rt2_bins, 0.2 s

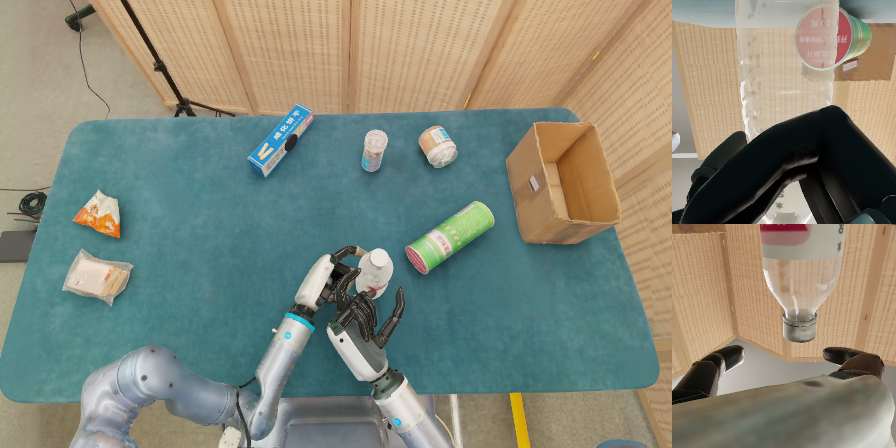R 350 -72 226, 90 -44 8, 44 90 1, 64, tips 0 88 128, -9 139 142, -18 81 92, -32 81 77, -46 84 65. L 390 -66 111, 8 -99 7, 100 8 0, 58, tips 7 86 128, 23 137 148, 26 73 91, 37 79 72, 53 79 64. Camera 221 -15 798, 37 2 -93, 1 -100 -1

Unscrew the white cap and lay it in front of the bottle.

0 141 128 122 126 125 128 85 128 128 128 128 128 128 128 128 128 128 128 128 128 128 128 128 128 126 128 128 128 218 128 128 128 128 128 128 128 128 128 128 128 128 128 128 128
